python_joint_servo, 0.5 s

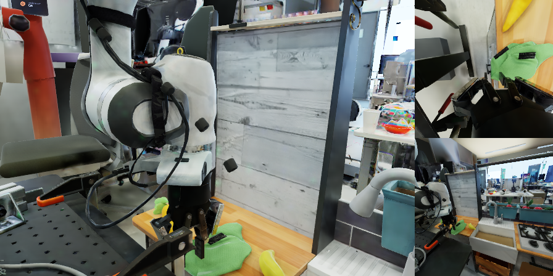R joints 1 45 -1 -134 7 180 86, 453 -5 42, -1 0 -100, 100 -4 -1, 35. Camera 177 -375 379, 63 73 -25, 76 -65 0
arm.servo_j([0.020, 0.787, -0.011, -2.346, 0.126, 3.133, 1.504])
arm.gripper.move(0.035)

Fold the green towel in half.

arm.servo_j([0.032, 0.786, -0.017, -2.343, 0.141, 3.136, 1.513])
arm.gripper.move(0.034)
